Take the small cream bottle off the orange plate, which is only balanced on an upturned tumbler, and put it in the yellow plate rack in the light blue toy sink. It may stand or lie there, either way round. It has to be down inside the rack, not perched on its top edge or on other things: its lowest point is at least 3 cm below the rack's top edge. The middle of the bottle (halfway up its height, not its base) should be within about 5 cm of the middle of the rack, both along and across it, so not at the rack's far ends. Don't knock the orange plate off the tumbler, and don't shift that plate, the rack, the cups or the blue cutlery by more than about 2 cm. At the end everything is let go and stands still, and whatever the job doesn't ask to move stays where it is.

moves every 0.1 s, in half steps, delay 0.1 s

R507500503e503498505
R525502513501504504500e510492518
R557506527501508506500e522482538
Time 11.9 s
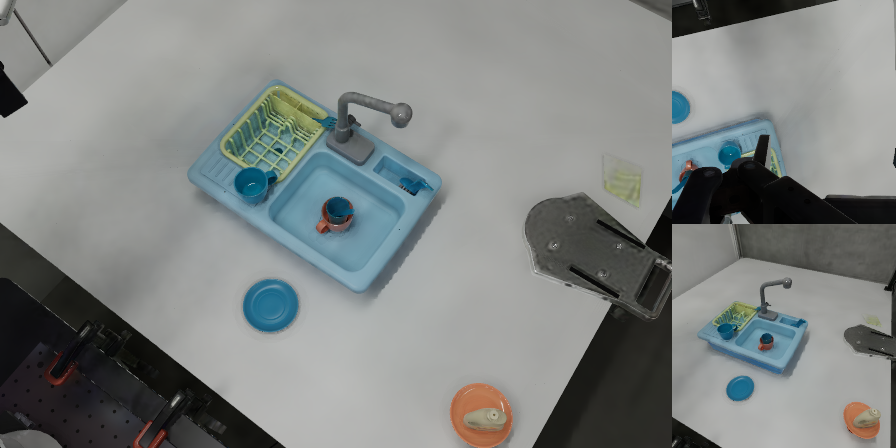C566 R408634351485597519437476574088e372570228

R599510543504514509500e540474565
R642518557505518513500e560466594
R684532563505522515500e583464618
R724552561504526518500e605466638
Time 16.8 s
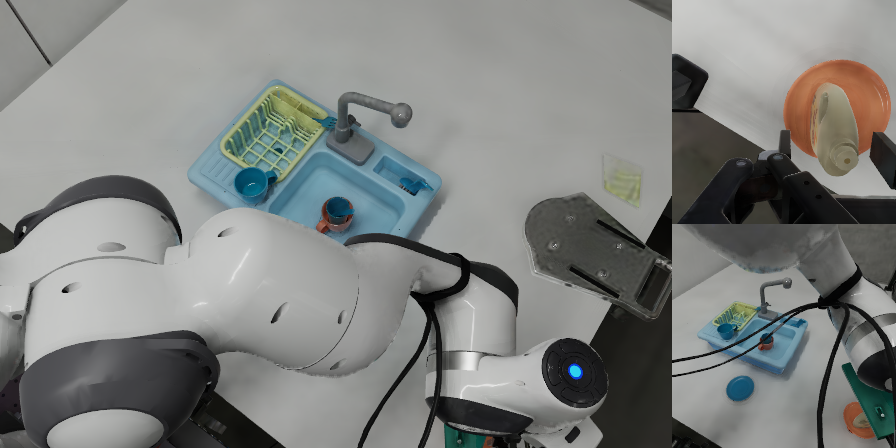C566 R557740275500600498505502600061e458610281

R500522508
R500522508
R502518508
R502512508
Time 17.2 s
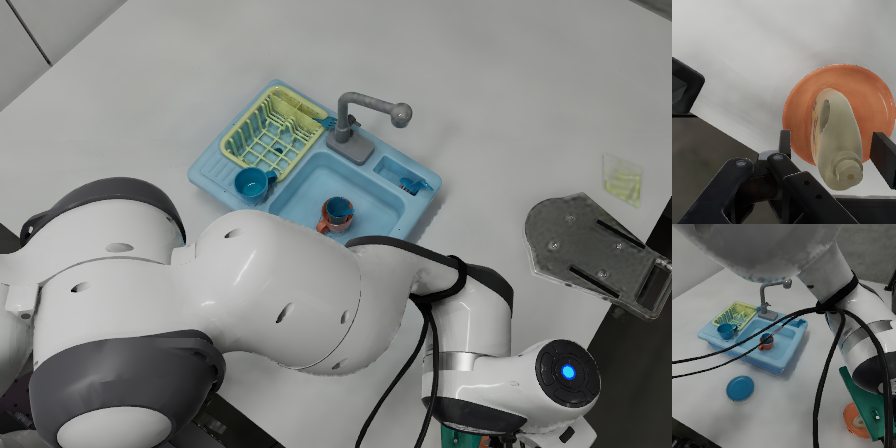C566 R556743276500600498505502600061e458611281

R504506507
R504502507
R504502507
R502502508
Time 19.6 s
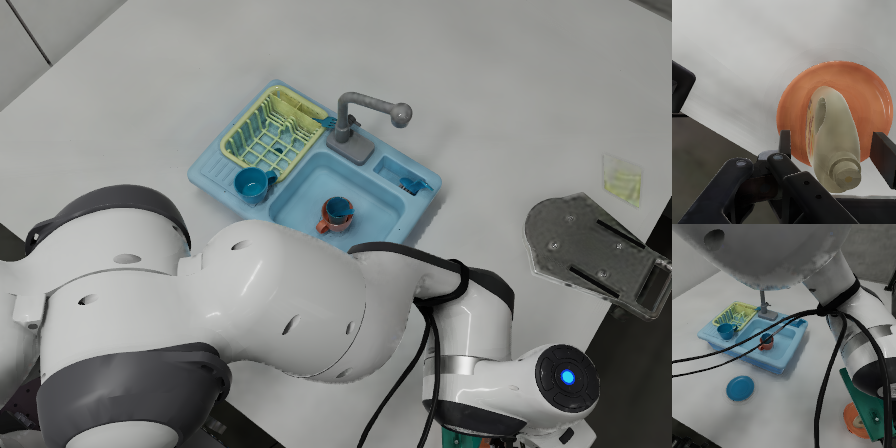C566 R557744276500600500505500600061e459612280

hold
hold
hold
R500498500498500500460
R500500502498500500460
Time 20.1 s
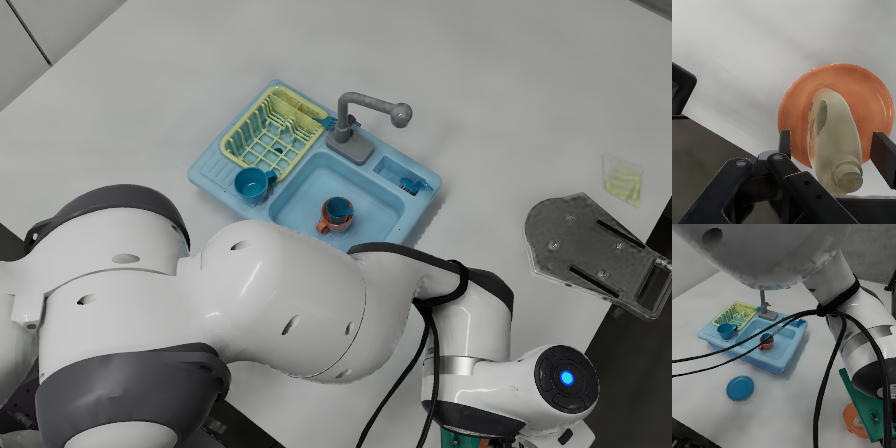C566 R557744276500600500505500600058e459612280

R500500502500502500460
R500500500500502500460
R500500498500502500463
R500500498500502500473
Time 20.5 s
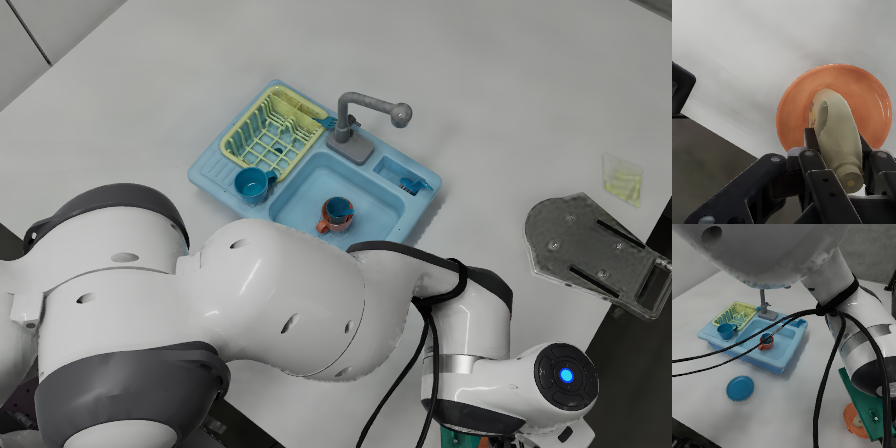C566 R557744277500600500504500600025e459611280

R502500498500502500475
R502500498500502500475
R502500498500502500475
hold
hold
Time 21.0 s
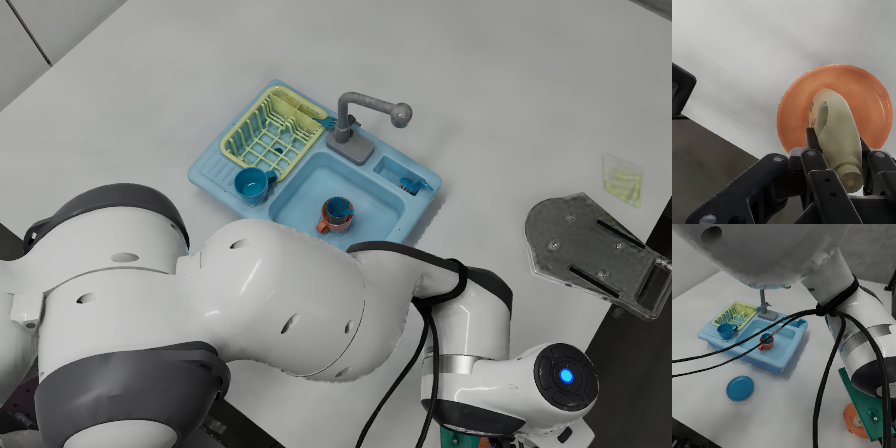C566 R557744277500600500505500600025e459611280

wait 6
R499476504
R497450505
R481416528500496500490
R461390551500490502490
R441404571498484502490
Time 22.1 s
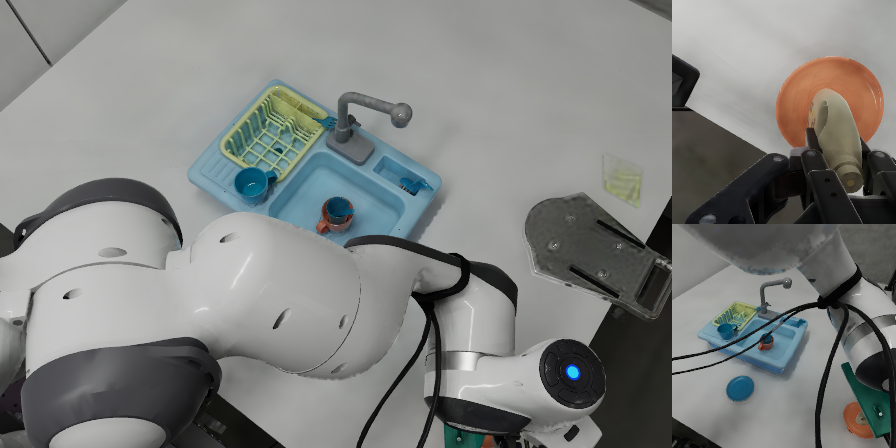C566 R557736279501600500504499600025e456607281

R428428578498480502490
R422456577498480502490
R439478549496484503490
R444486546496484501490
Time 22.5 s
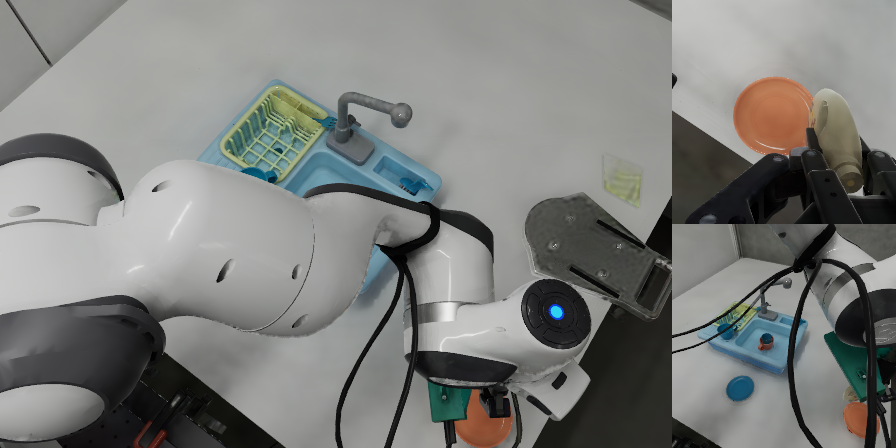C566 R548727292500600501495499600025e449598284

R448486547496482499490
R447484560498480498490
R459484549499484496490
R458482555499482496490
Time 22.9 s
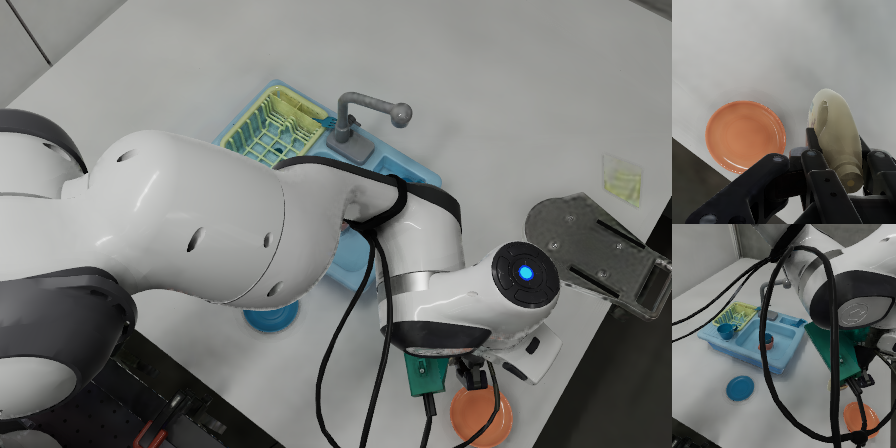C566 R541726300498600500487499599025e444594286

R457482558499480496490
R450482567499478496490
R462484557499482496490
R461484559501482494490
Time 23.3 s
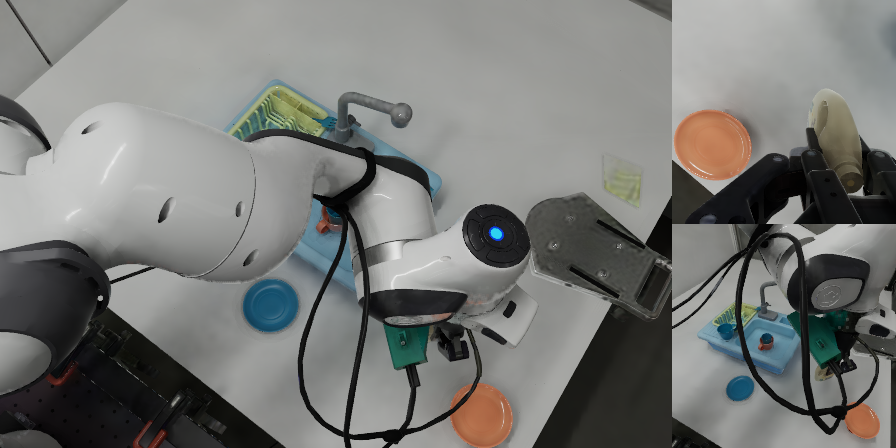C566 R534724309498600500479500598025e440591288

R459482561501482494490
R453482569501480494490
R462484557499482496490
R461482559499482496490
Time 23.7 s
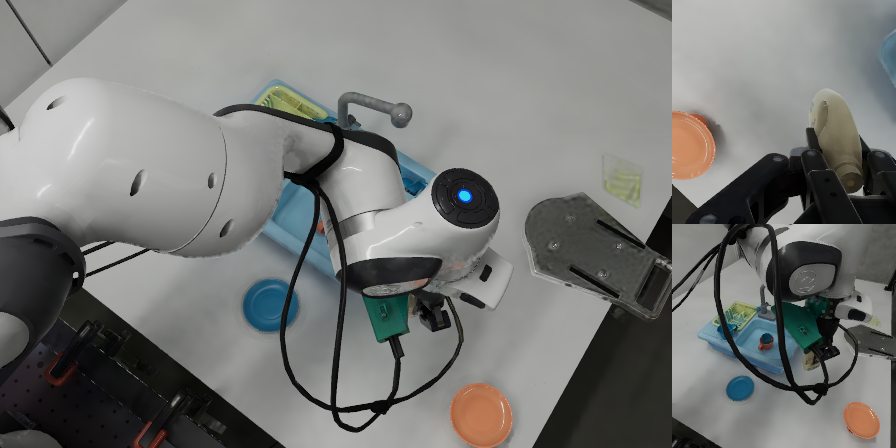C566 R527722319498600500471499596025e436589290

R460482563499482496490
R453480571501480496490
R462484557501484496490
R461482559501484496490
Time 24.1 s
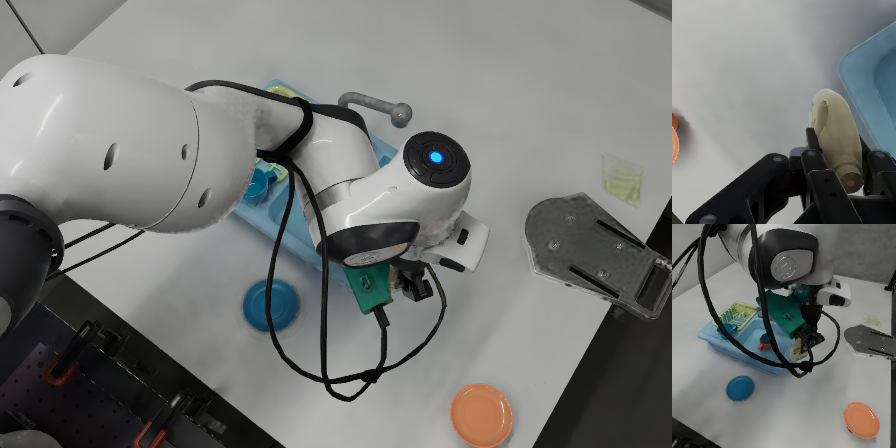C566 R520720328498600500463499593025e432587291

R461482561501482496490
R455480570501480494490
R465484558501484494490
R461484561499484496490
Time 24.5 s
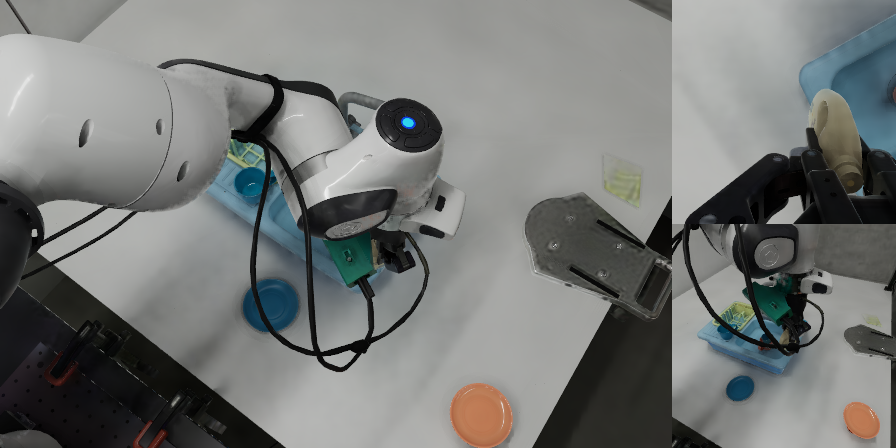C566 R514718337498600500455499589025e429585293

R460484565499482496490
R455482572501480496490
R465484558501484496490
R463484560499484496490
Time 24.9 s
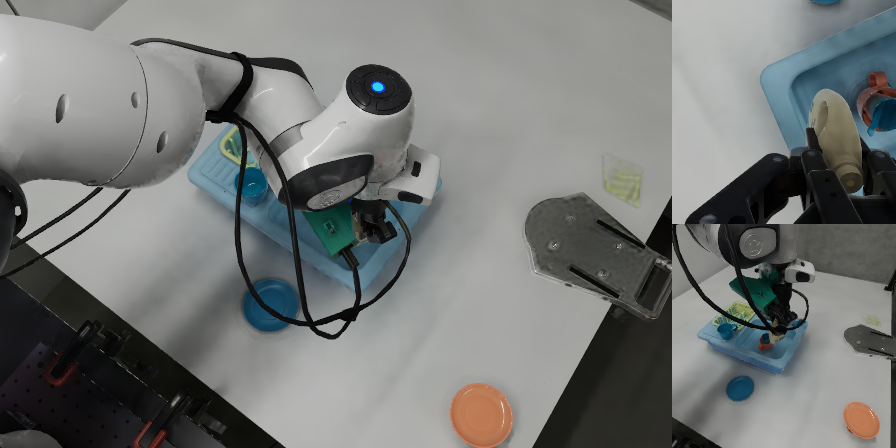C566 R507717347499600500448499585025e425584294

R462484563499482496490
R455484572499480496490
R465486560500484498490
R466486564500484498490
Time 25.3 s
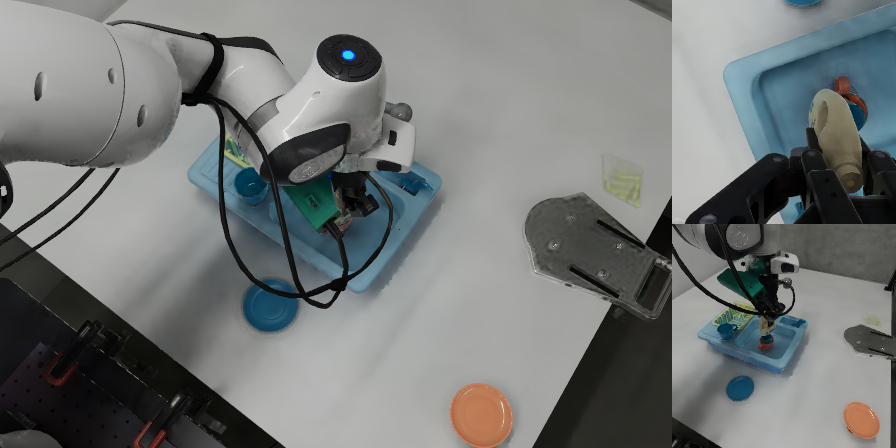C566 R500716356499600500441499581025e423584296

R467488568500482498490
R461488577500480498490
R470490563500484498490
R466494566498484498490
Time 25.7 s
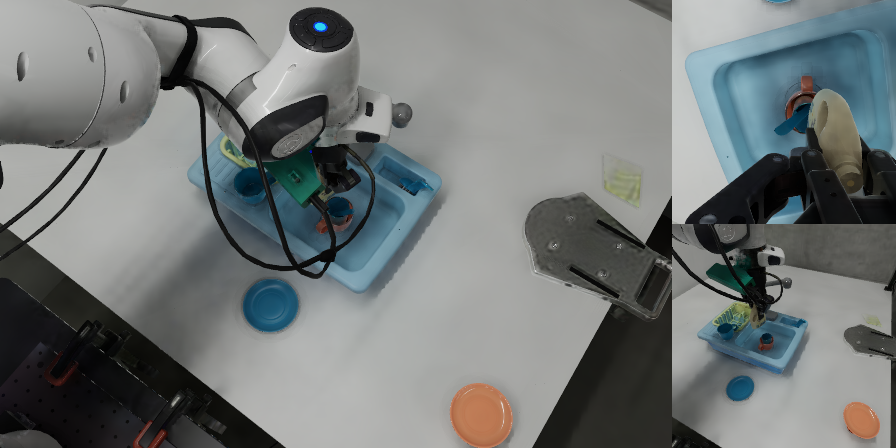C566 R493715365500600501434499575025e420584297

R467496570498482498490
R461498579498480498490
R473500567498484498490
R472504571498484498490
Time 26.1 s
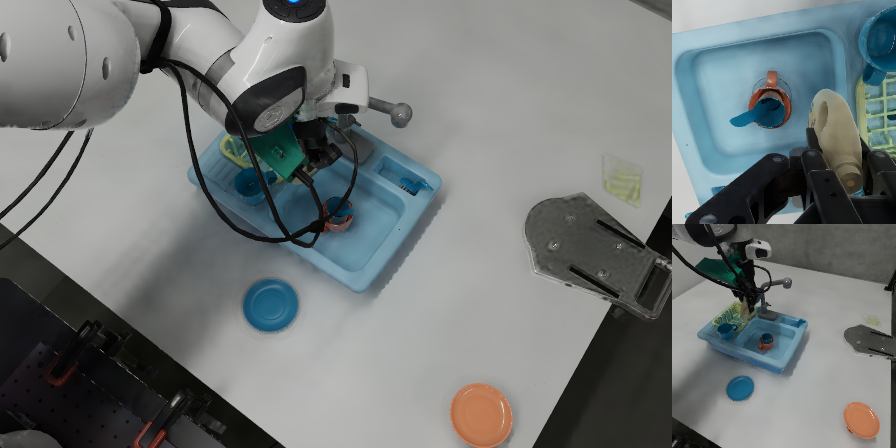C566 R486713374499600502428498570025e418584299

R472506575498482498490
R466506584498480498490
R475508570496482499490
R474514573495486497490
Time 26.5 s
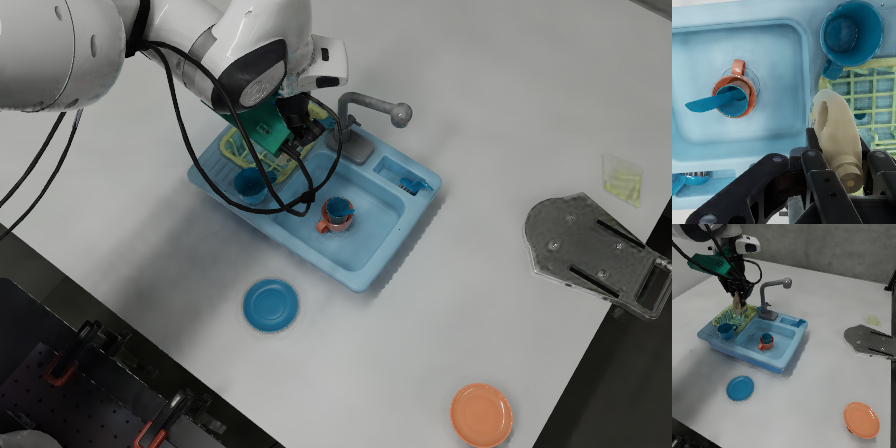C566 R479713383499600502423498564025e417586302

R473520577497488496490
R470522582497488496490
R475522570498490498490
R487534556498494498490
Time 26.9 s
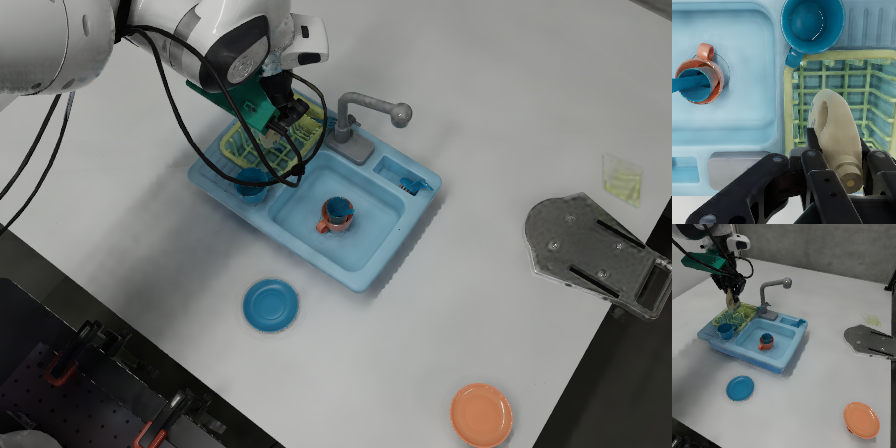C566 R472715392499600501419499559025e415589306

R498542541
R504546532
R506544529
R506538529
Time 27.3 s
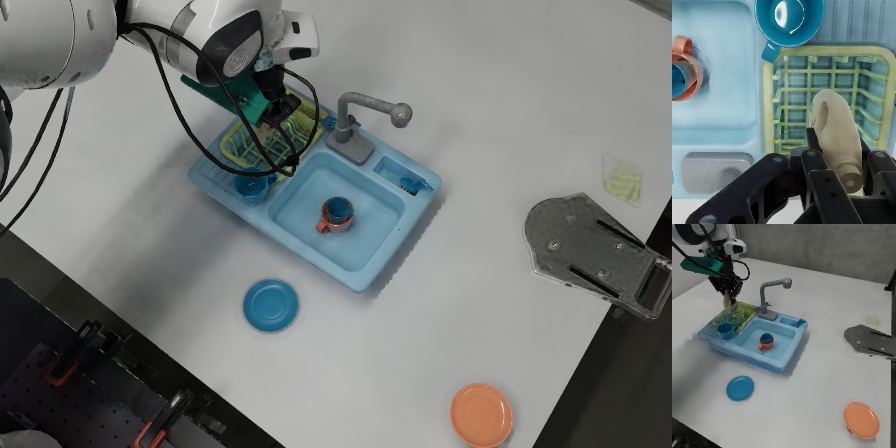C566 R471720395499600500419499559025e416592310

R506532531
R506528531
R506526531
R506526531
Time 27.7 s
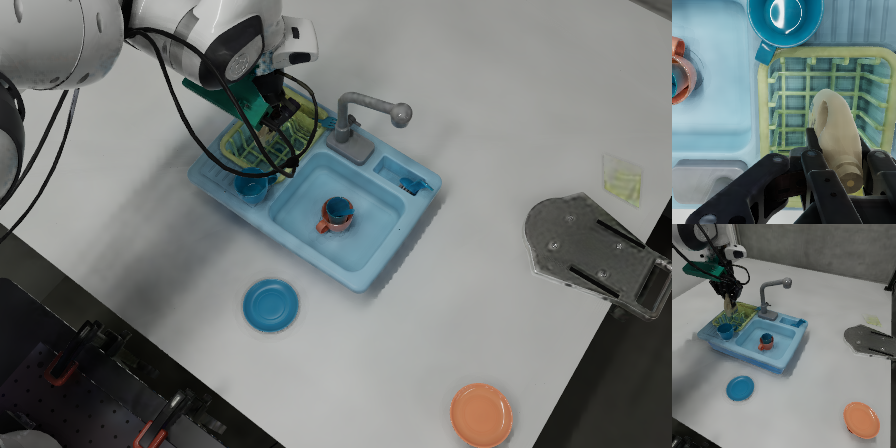C566 R470723396499600499419500559025e416595311

R506526531
R506522529
R508518529
R509514527
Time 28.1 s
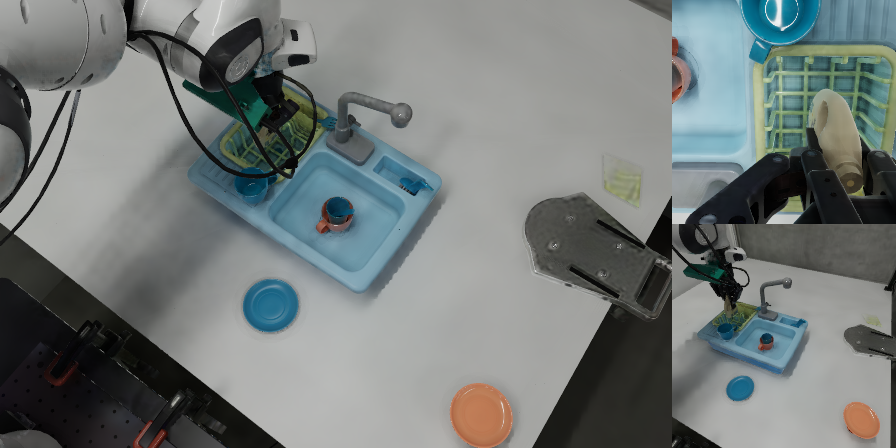C566 R469725397499600499419500558025e416596312

R509510525
R509510525
R509508523
R508510521
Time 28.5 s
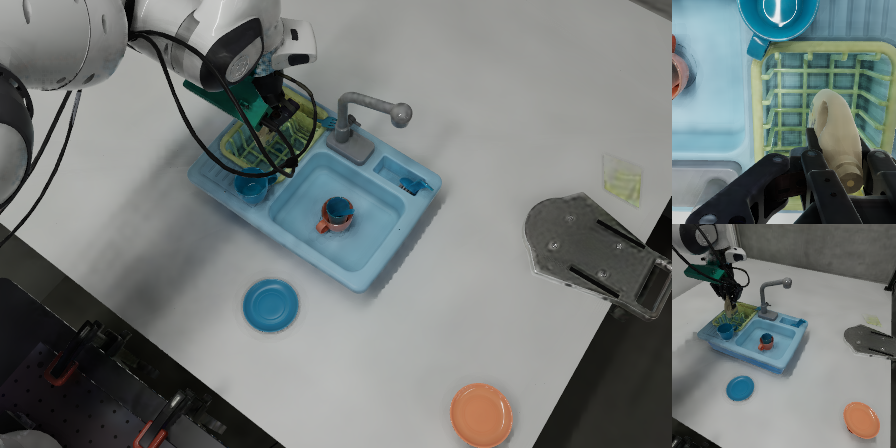C566 R470726398499600500419500558025e416597313

R507508513
R506506507
R504502501
hold
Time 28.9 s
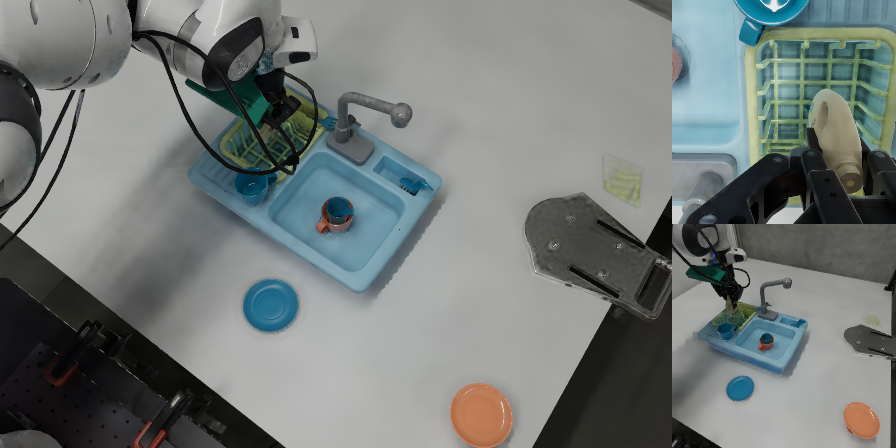C566 R471727400500600500419500558025e417598314

R502496498
R499496496
R499496496
R497496496
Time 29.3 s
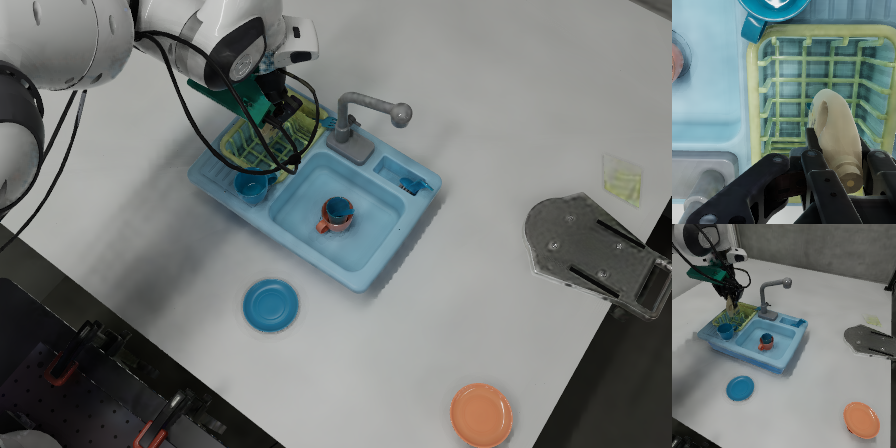C566 R471727400500600500419500558025e417599314

R497496496
R497496496
R497496496
R497496496
R497496496
R497496496
R497498496
R497498496
R497500495
R497500495
R492530491
R488554490
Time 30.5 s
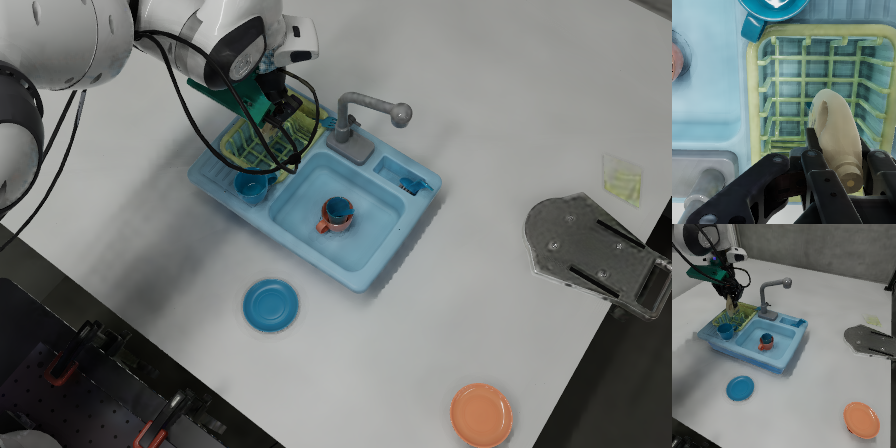C566 R471727400500600500419500558025e417599314

R488562492
R494568499
R501568504
R504562507
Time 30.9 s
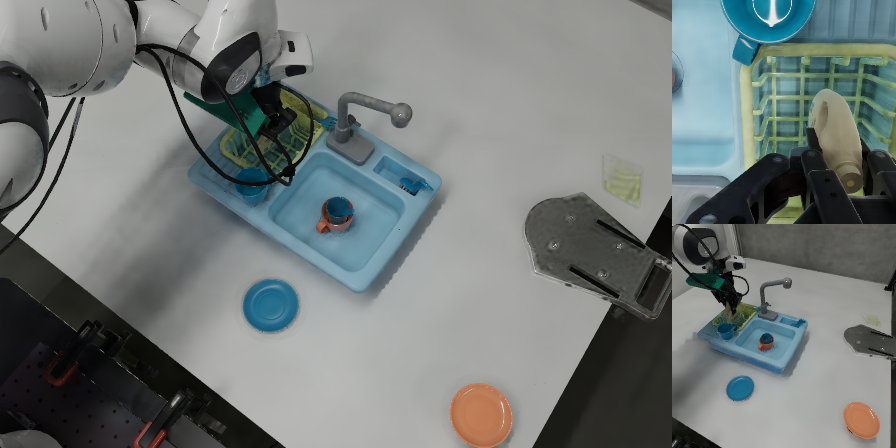C566 R468734397500600499418500558025e417601315

R506554509
R506546511
R509540513
R509530514
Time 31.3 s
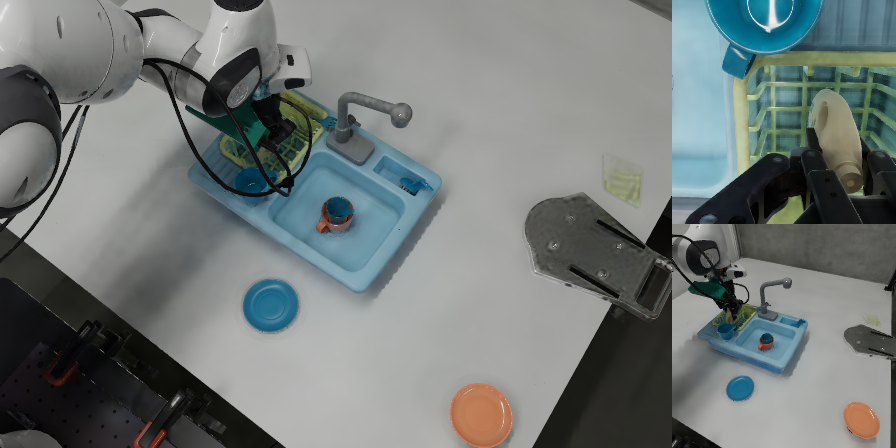C566 R468740397500600499418501558025e418603317

R509528514
R509528516
R509532516
R509534516
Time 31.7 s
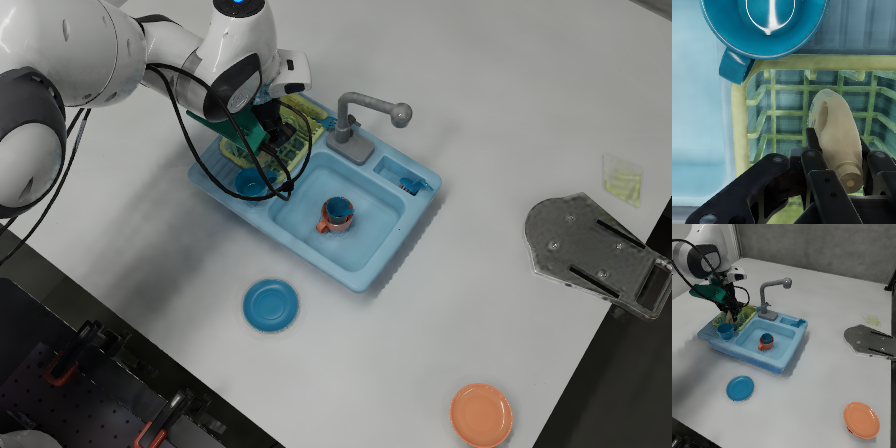C566 R468742396500600499418501558025e418604318

R510530518
R510524518
R510518520
R510516520
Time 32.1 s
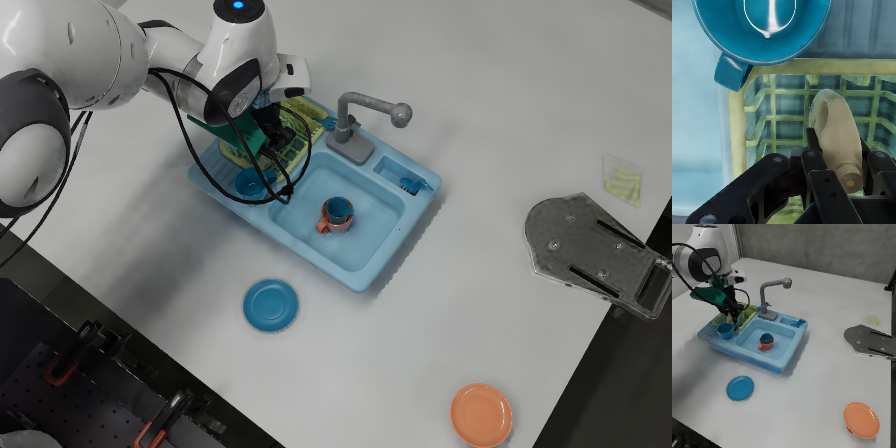C566 R467744396500600499418501558025e419605318

R510516520
R510516520
R509516516
R507512513
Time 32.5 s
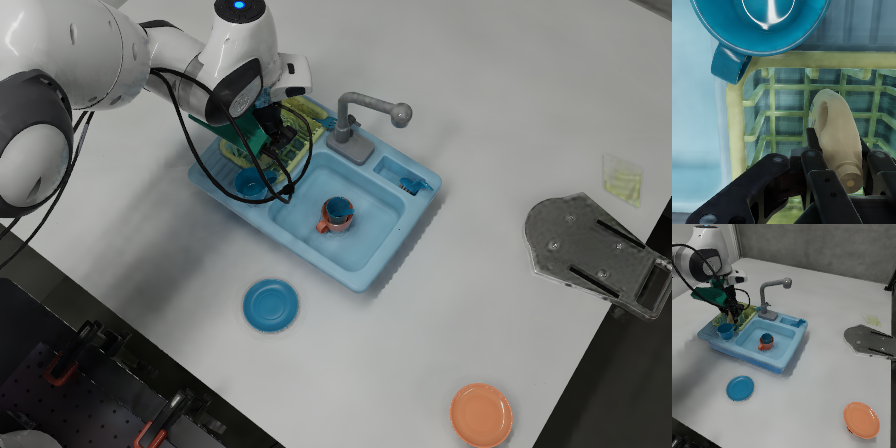C566 R468745398500600500419500558025e419607319

R504508507
hold
hold
hold
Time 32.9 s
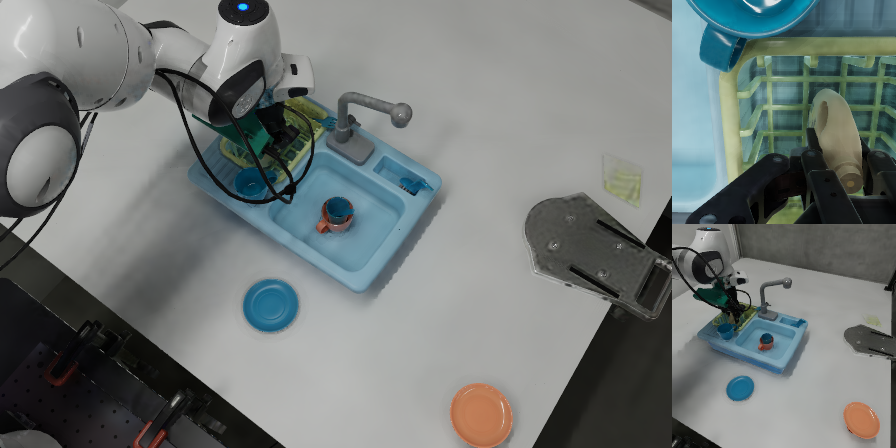C566 R469746399500600501419500559025e419608320

R497498496
R499498496
R499498496
R497498496
R499498496
R499498496
R499498496
R499498496
R499498496
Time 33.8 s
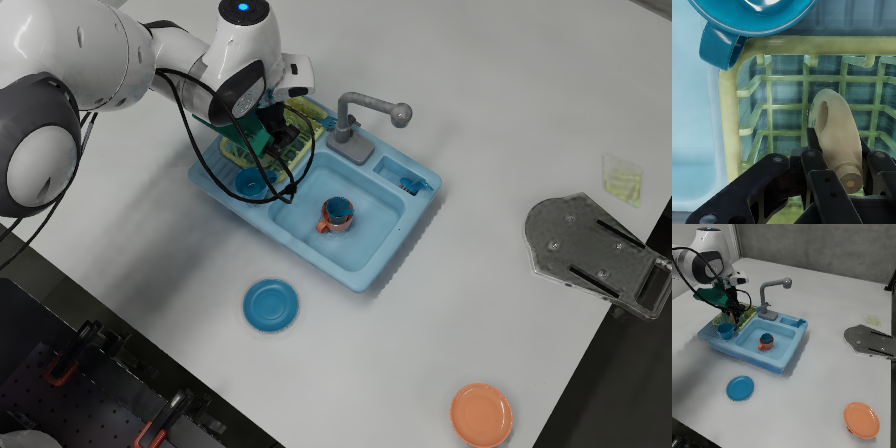C566 R469746399500600501419500558025e419608320

R499498496
R499498496
R499498496
R499498496
R499498496498500500530
R499498496498500500530
R499498496498500500530
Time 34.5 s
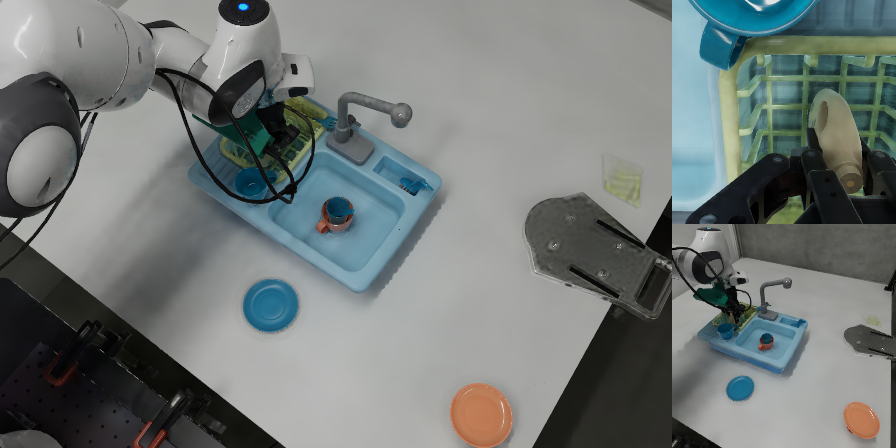C566 R469746399500600501419500558034e419608320

R499498496498500500521
R499498496498500500511
hold
hold
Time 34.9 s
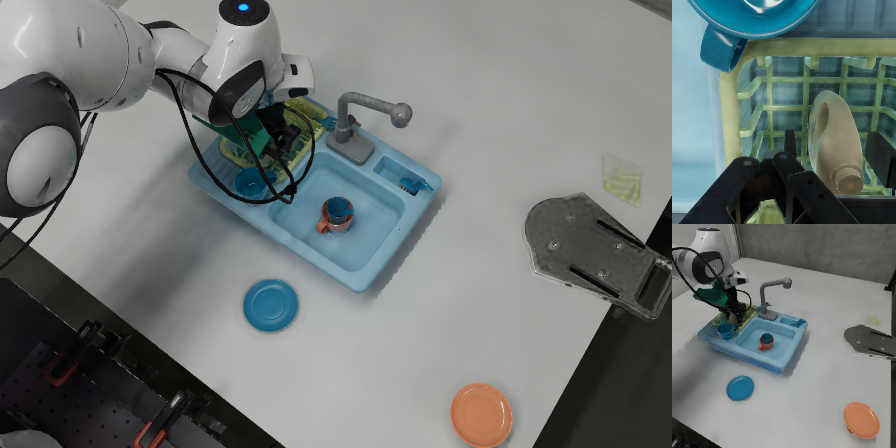C566 R469746399500600500419500558055e419608320

hold
hold
hold
hold
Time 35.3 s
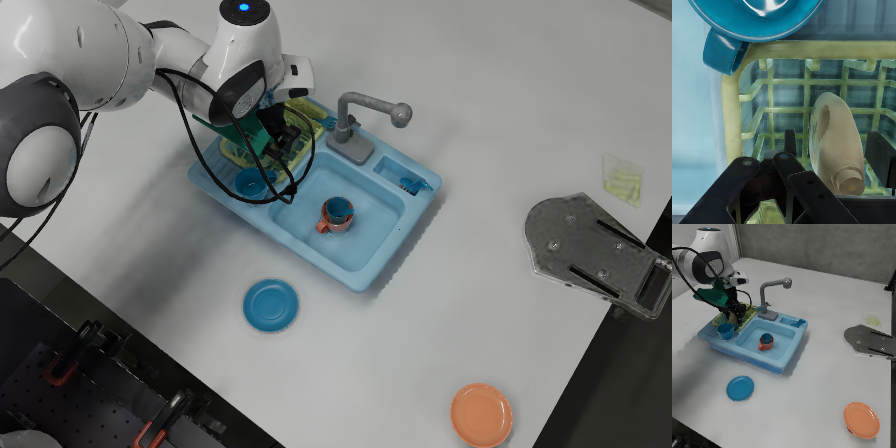C566 R469746398500600500419500558055e419608319

hold
hold
R500470502
R500440502
R500400502
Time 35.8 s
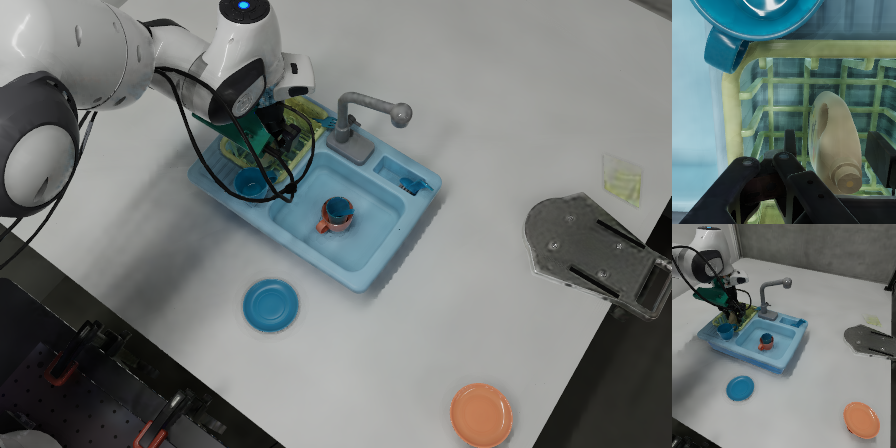C566 R469744399500600500419500558055e419606318

R498372498
R497358495
R496354491
R497400486
